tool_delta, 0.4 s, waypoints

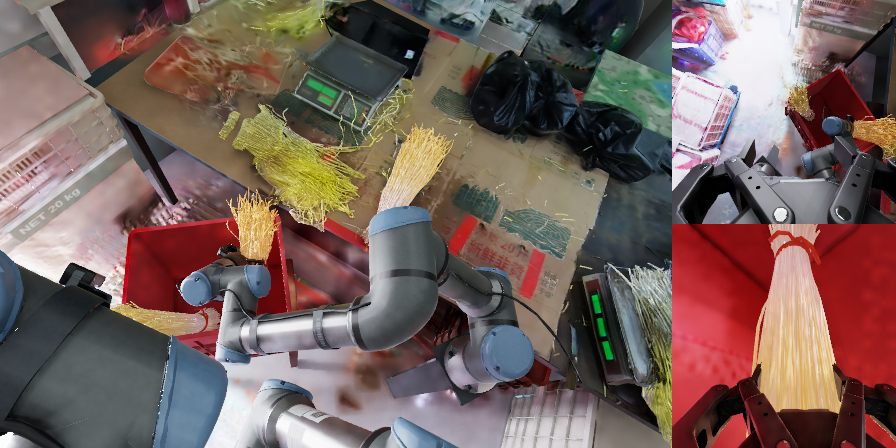R -155 1071 445, 28 74 61, -88 -6 48, 71. L -280 474 82, -33 94 12, 32 -1 95, 88. Camera 1060, 8 88 46, 100 -9 0

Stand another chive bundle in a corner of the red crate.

R503501501500501500461 L500500500500500500500
